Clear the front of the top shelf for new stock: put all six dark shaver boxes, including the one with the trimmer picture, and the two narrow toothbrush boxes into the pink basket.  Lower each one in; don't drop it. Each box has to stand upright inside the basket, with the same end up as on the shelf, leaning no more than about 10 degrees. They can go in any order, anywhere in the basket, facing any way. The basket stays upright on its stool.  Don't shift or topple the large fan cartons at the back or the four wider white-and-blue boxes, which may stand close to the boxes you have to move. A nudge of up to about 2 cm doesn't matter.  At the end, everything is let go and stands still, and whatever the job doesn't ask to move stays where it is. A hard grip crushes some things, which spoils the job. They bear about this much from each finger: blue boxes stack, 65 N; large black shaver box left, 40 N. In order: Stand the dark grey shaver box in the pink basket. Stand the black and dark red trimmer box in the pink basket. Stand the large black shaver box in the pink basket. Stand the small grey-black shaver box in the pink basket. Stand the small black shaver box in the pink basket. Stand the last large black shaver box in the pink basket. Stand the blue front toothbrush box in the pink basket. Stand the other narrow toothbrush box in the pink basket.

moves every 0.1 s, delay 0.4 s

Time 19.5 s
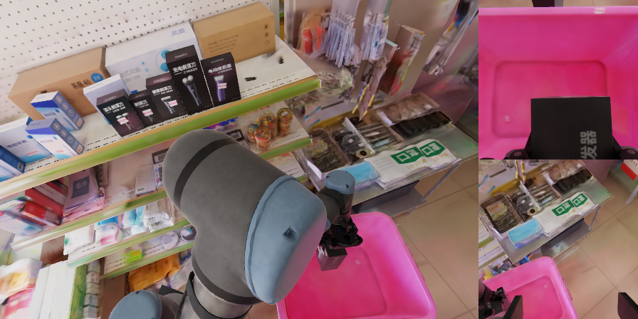C552 R609584296516587546595499470087 L545724314502597474400499490063

L462616501
L456617493
L452617486
L453606482
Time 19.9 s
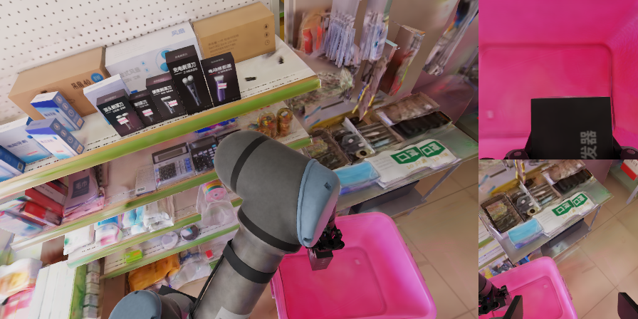C552 R609584296516587546595499470087 L539754320502597474400499490063

L461582482
L473554487
L484531492
L492516496
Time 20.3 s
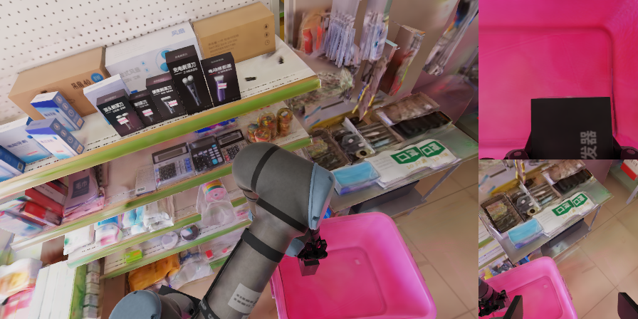C552 R609584296516587546595499470087 L529782319502597474400499490063

L496508498
L498503500
L500501500
hold
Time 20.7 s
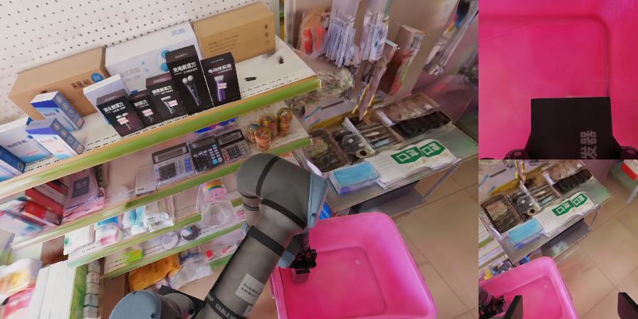C552 R609584296516587546595499470087 L522798316502597474400499490063

hold
hold
L501499500500500500519
L501499500500500500519
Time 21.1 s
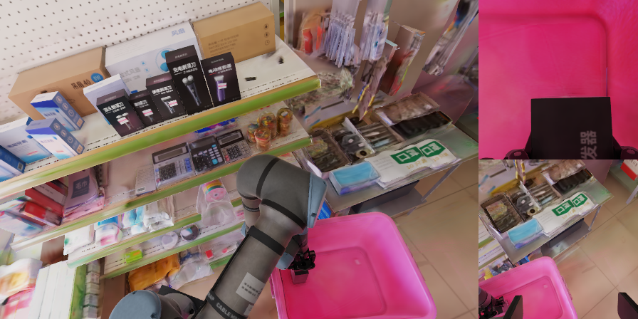C552 R609584296516587546595499470087 L521800315502597475400499490063

L500499500500500500519
L501499501500500500519
L501499501500500500518
hold
hold
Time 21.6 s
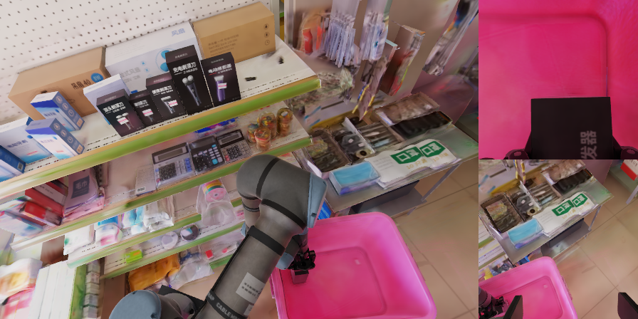C552 R609584296516587546595499470087 L521800315502597474400499490063

hold
hold
hold
hold
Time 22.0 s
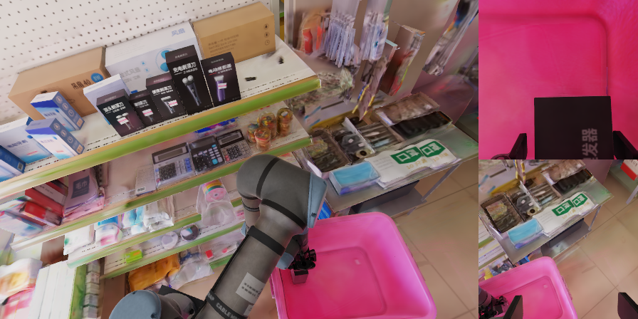C552 R609584296516587546595499470087 L521799316502597474400499490082

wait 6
L501494502
L504477509
L507451517
L510420525
L510392529
L506369528
L503393521
L497385514
L492383507
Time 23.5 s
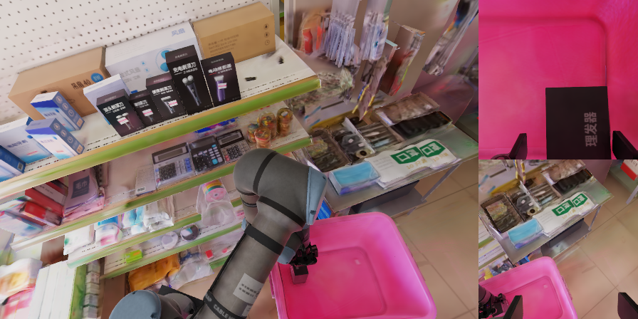C552 R609584296516587546595499470087 L523789319502597474400499490082

L487377500
L483381493
L481396489
L483422488
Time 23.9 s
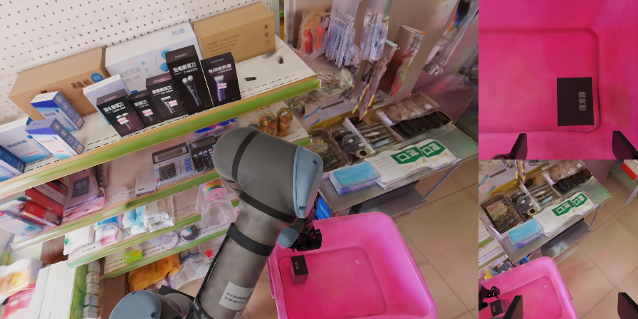C552 R609584296516587546595499470087 L524761325502597474400499490082

L487449491
L492470494
L495485496
L497493498
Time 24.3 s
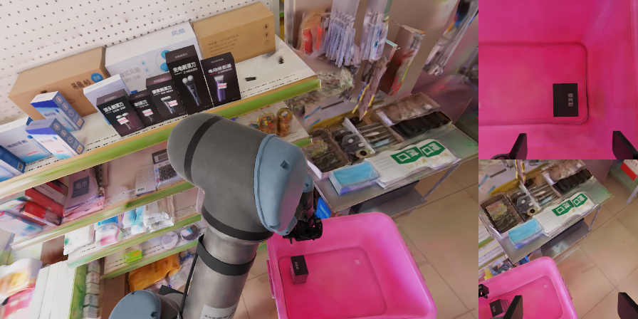C552 R609584296516587546595499470087 L521733325502597474400500490082

L498497499
L499498500
hold
hold
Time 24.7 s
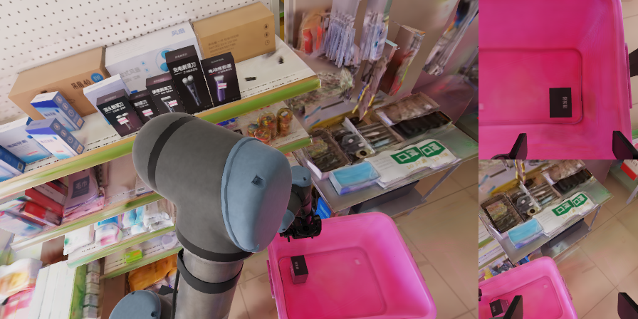C552 R609584296516587546595499470087 L519724323502597474400500490082

hold
hold
hold
L501498503
